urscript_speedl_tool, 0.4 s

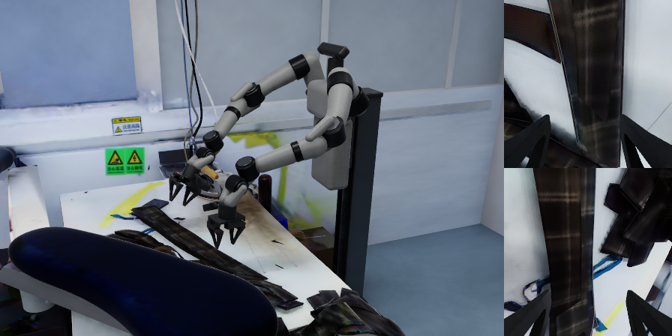R -264 713 1611, -41 84 -36, -62 -54 -57, 63. L -85 748 1362, -9 100 -4, 79 10 61, 58. Camera 837, 0 34 94, 100 0 0

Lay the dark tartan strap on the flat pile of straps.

speedl(in_tool([0.000, 0.000, 0.000, 0.00, 0.00, 0.00]), a=5) # right
rq_move(74) # right
speedl(in_tool([0.000, 0.001, -0.015, 0.00, 0.00, 0.00]), a=5) # left
rq_move(90) # left
